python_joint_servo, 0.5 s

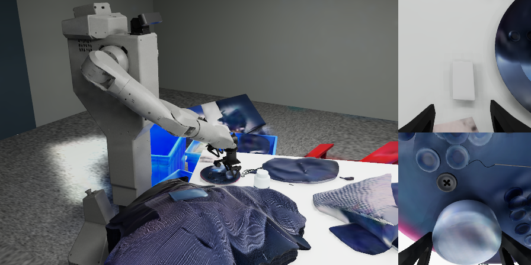R joints -50 14 97 40 84 51 29, 474 303 35, 3 11 -99, -67 74 6, 66. L joints -36 30 15 -98 19 32 18, 344 490 60, 58 -7 -81, -13 -99 -1, 57. Camera 962 -1594 994, -32 88 -34, 94 34 0
right.servo_j([-0.865, 0.250, 1.699, 0.692, 1.458, 0.895, 0.512])
right.gripper.move(0.066)
left.servo_j([-0.621, 0.524, 0.268, -1.719, 0.339, 0.552, 0.317])
left.gripper.move(0.057)

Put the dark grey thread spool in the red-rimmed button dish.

right.servo_j([-0.866, 0.255, 1.700, 0.685, 1.454, 0.900, 0.507])
right.gripper.move(0.080)
left.servo_j([-0.586, 0.515, 0.244, -1.679, 0.335, 0.533, 0.302])
